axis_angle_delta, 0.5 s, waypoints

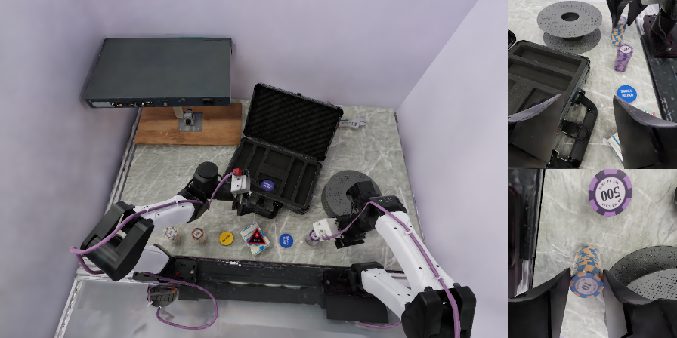R 138 -255 90, -10 32 -94, 95 30 0, 39. L 220 14 155, 2 -99 -14, -100 -2 1, 61. Camera -86 30 956, 46 1 -89, 6 -100 2

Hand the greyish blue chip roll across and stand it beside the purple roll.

right position: -0.2 0.0 0.4; rotation: 0.79 0.46 -0.40 1.1; gripper: 2.4
left position: 0.1 0.0 0.0; rotation: -0.17 -0.19 0.97 0.3; gripper: 6.2
